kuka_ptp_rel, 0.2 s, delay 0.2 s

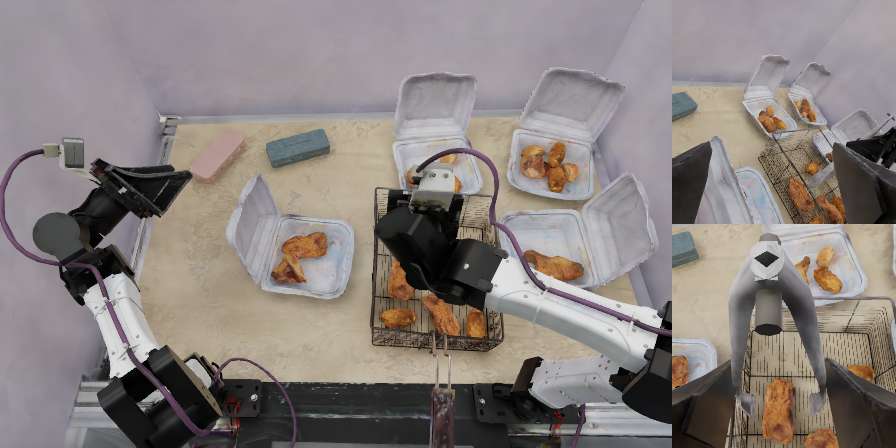R joints 59 74 64 -28 57 34, 279 -93 269, 94 -6 -35, -7 -100 -2, 64. L joints 39 61 43 46 74 -63, 292 316 377, 80 -59 13, -54 -62 57, 87. Camera -157 3 986, 50 6 -87, 3 -100 -5

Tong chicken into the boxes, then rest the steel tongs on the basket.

R: PTP_REL {A1 0.05, A2 0.51, A3 -0.94, A4 0.82, A5 -0.01, A6 0.62}
R: GRIP(61.2)
L: GRIP(88.0)
